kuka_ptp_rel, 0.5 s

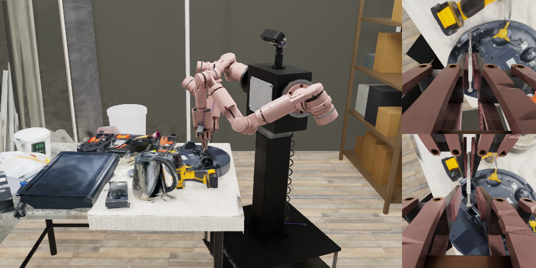R joints -21 105 58 -82 35 115 21, 325 29 192, 22 26 -94, 77 -64 0, 23. L joints -150 -114 121 -78 -41 122 -128, 353 63 173, -13 -15 -98, 77 -64 -1, 5. Camera 938 1615 838, -32 -88 -34, -94 34 0

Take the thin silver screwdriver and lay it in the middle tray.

R: PTP_REL {A1 -1.35, A2 0.11, A3 -0.96, A4 1.29, A5 -1.02, A6 -2.32, A7 -0.56}
R: GRIP(0.0)
L: PTP_REL {A1 -0.32, A2 0.00, A3 0.05, A4 0.42, A5 -0.28, A6 -0.13, A7 0.27}
L: GRIP(1.0)
